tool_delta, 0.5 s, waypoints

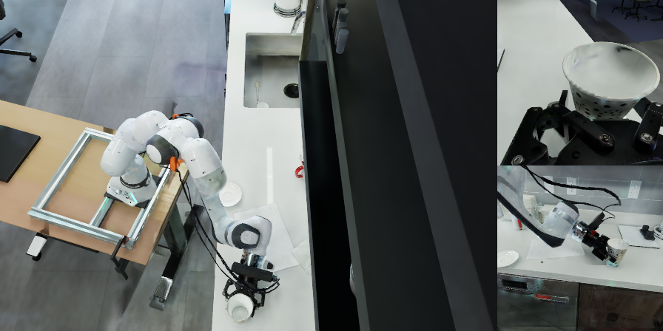R -32 1518 361, -25 40 -88, -96 0 27, 88. Camera 1570, 0 84 54, 100 0 0

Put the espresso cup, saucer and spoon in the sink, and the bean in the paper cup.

R479507425500494500500
